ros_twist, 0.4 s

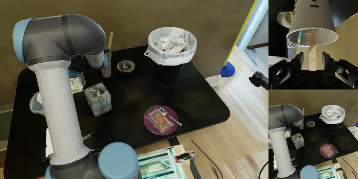R 724 -33 211, 44 -76 -47, 87 50 0, 42. Camera -201 0 866, 64 -15 -75, -23 -97 0

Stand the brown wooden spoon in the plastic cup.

twist: {linear: {x: -0.061, y: 0.105, z: 0.143}, angular: {x: 0.00, y: 0.01, z: 0.00}}
gripper: {position: 0.082}
